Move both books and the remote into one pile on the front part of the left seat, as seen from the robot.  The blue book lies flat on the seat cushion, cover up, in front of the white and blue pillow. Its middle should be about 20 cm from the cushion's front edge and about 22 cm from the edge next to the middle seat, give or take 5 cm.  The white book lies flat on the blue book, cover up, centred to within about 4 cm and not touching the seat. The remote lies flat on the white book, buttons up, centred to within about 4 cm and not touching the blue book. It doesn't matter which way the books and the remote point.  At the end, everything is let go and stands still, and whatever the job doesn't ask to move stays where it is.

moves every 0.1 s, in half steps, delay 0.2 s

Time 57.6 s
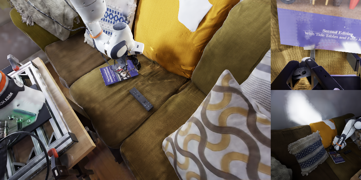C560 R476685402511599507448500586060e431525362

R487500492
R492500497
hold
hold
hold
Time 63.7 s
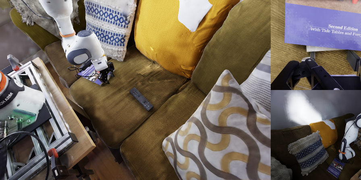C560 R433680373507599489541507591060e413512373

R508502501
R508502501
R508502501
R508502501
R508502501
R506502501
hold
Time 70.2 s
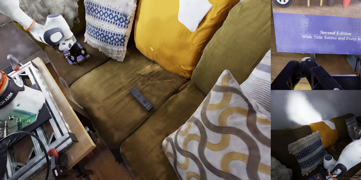C560 R372682419503599486576507564060e348518379

R469500513
R469498513
R469498513
R469498513
R469498513
R469498513
R469498513
R469498513
R469498513
R469498513
R481500507499500504500
R489500502
R500500498500500500500
R511500492
R511462496
R511424498
R511418508500486500500
R504420515497470504500
R495436517495456505500
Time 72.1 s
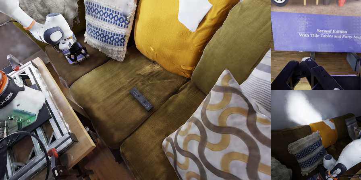C560 R374679422504599488576505565060e348516378

R493454519493450507500
R494468521490448509500
R495476528490446509500
R496482534490444509500
R498486538492444509500
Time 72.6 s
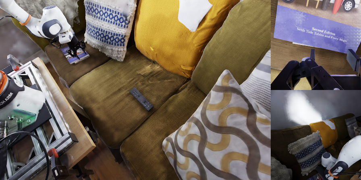C560 R374673428507599489555506584060e349512378

R501492541492444511500
R503496541490444511500
R503498543490444511505
R501498545490446509505
R499500544492446509500
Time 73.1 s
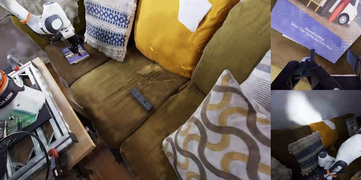C560 R374672437509599489520509598063e351514379

R497500544492444509500
R497500544492444511500
R497500544490444511500
R498498546490446511500
R498498546490446511500
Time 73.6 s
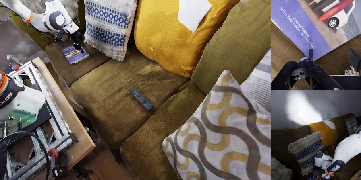C560 R374673445510599490489511599065e354518381

R499498532492460509500
R499498530493462507500
R500498526493464507500
R498496526493466507500
R499494520493474507500
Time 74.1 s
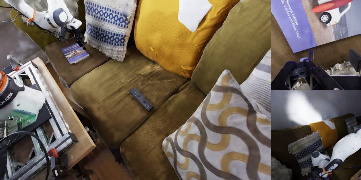C560 R375673453510599491463512592065e358521382

R499494516493478507505
R499494516493478507505
R499492516493476505500
R501492518493476505500
R501492516493476505500
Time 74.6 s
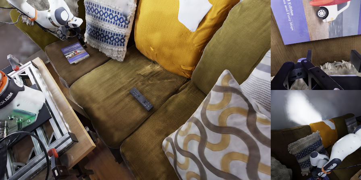C560 R375674457510599492450512586070e360524382

R500492510493482505500
R501492506493488505500
R502492500493492505500
R500492498493496505500
R500490498493496503500
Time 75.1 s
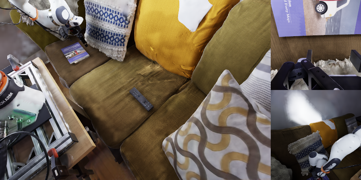C560 R375674459510599492443512581070e361526382

R500490498495496503500
R502490498495498503500
R500490498
R500492498
R498492498
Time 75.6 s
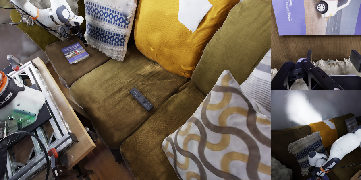C560 R375674459509599490441513580070e362526383

R496494497
R497494495
R499496496
R501496496
R501498494
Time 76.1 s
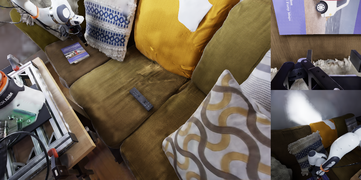C560 R374673459508599490441513580070e363526383

R501498494
R501498494
R501498496
hold
hold
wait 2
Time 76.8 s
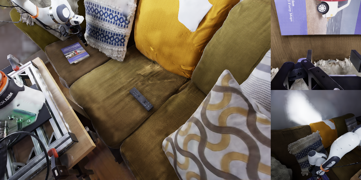C560 R375673459508599489441513580070e363525383

hold
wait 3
R504502503
R503524505507498493500
R503542505510498487500
R501548506512498488500
